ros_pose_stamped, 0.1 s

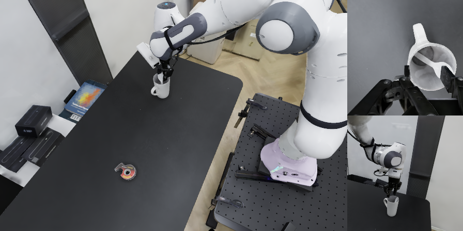R 612 -156 167, 5 9 -99, 84 -54 -1, 48. Camera 281 455 944, 21 -47 -86, -91 -41 0
pose: {position: {x: 0.6116, y: -0.1559, z: 0.1672}, orientation: {x: -0.876, y: -0.479, z: -0.043, w: 0.030}}
gripper: {position: 0.0478}

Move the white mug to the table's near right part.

pose: {position: {x: 0.5922, y: -0.1484, z: 0.1500}, orientation: {x: -0.875, y: -0.484, z: -0.022, w: -0.011}}
gripper: {position: 0.0377}
